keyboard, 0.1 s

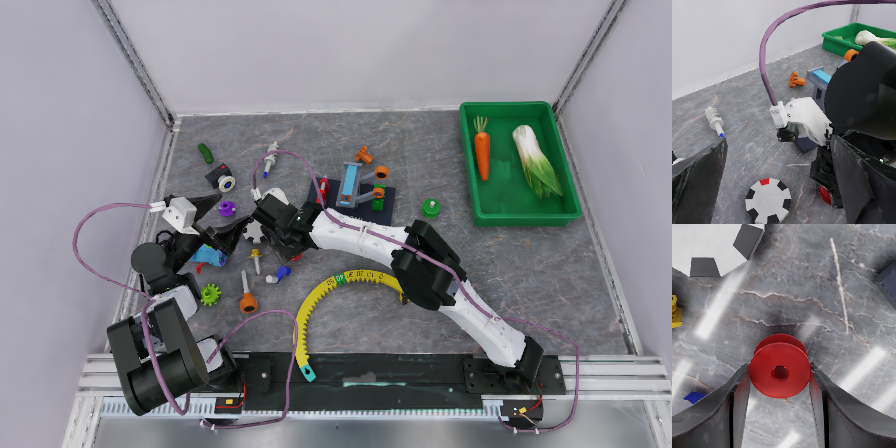R -144 924 441, -29 87 39, 81 0 59, 43. L -249 742 450, 64 -15 76, 76 0 -65, 81. Camera 948, -4 88 48, 100 4 0

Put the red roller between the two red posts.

R> d8 r6 w1 k1 e1 x14
